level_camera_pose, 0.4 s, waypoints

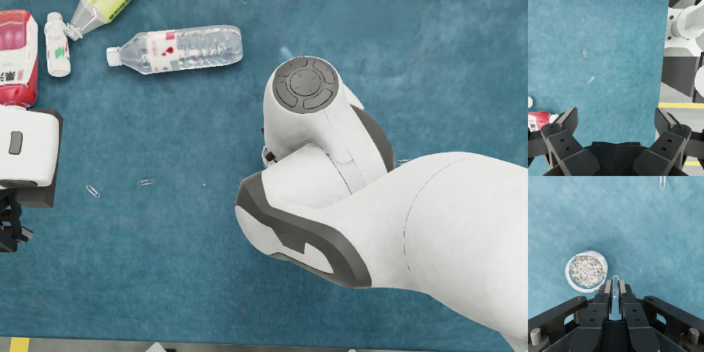R 46 927 276, 1 100 2, 65 1 -76, 7. L -274 708 178, 1 100 -1, -2 -1 -100, 85. Camera 1013, 0 96 27, 100 0 0
R512732319501600502565501424007 L432677294501600499498499400085

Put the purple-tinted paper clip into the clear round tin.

R506733327500600500553499415000
